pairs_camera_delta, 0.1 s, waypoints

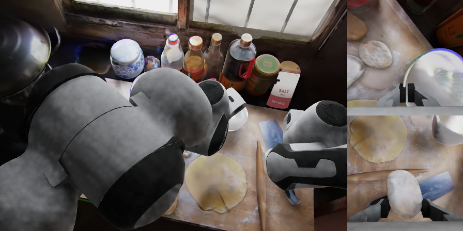R 331 120 828, 0 45 89, 18 -88 44, 48. L 145 30 906, 22 30 93, 81 -59 0, 3. Camera 889, 0 -45 -89

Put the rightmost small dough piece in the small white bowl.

R: position x=+0 y=-1 z=+0 rotation rx=+0.0 ry=+0.3 rz=-0.5 grip=+1 | L: position x=+1 y=+3 z=+14 rotation rx=+0.0 ry=+0.1 rz=-0.1 grip=-3
